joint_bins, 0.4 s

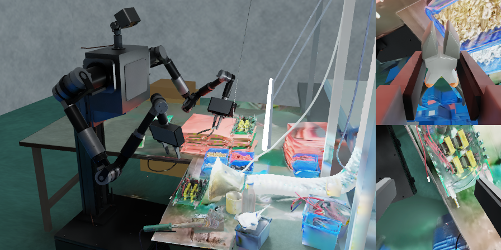R joints 126 -83 -101 -114 40 132 -32, 362 -190 222, 11 29 -95, 94 -33 1, 58. L joints -111 -67 112 -114 -66 111 -119, 417 302 189, -17 -47 -87, 94 -33 0, 21. Camera 960 -1611 924, -33 88 -34, 94 35 0

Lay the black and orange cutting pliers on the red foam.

130 130 124 129 131 127 131 181 141 157 88 137 106 132 158 0
